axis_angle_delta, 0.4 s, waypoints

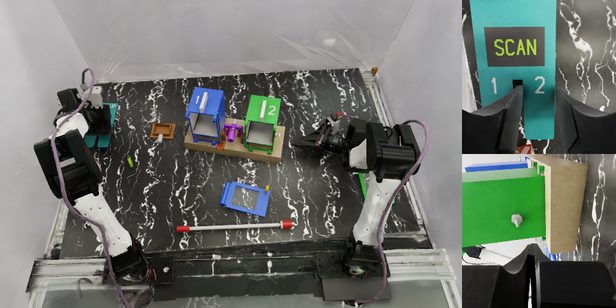R 389 -191 74, 49 85 -17, -8 -15 -99, 0. L 473 472 68, 65 -1 -76, -2 -100 0, 37. Camera -184 18 967, 51 1 -86, -2 -100 -3

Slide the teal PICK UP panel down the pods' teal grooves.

right position: 0.0 0.0 0.0
left position: 0.1 -0.1 -0.6; rotation: -0.96 0.28 -0.04 0.4; gripper: 2.3
